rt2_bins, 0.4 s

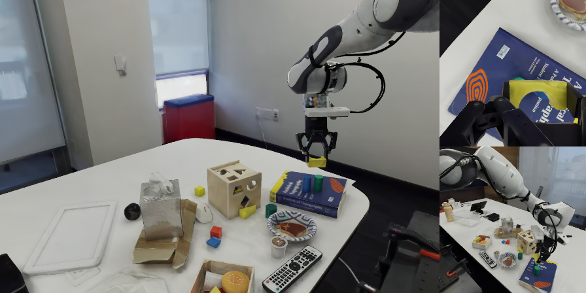R 503 -408 171, -22 25 -94, 76 65 0, 60. Camera 154 534 599, 60 -71 -36, -77 -64 -2

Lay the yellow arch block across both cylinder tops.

0 128 127 118 129 129 126 193
